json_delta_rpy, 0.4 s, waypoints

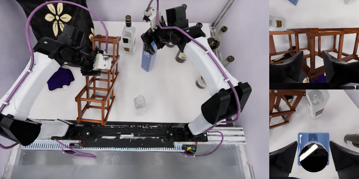R 414 -98 239, 49 57 -65, 77 -63 2, 84. L 279 140 224, 12 -59 -80, -97 10 -22, 46. Camera -32 -23 830, 33 0 -94, 1 -100 0

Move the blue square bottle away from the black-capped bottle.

{"right": {"position": {"x": -0.7, "y": -0.2, "z": -10.1}, "rotation": {"roll": -0.3, "pitch": 1.6, "yaw": -0.5}}, "left": {"position": {"x": 1.6, "y": -0.3, "z": -3.9}, "rotation": {"roll": 0.4, "pitch": 0.5, "yaw": 0.2}}}
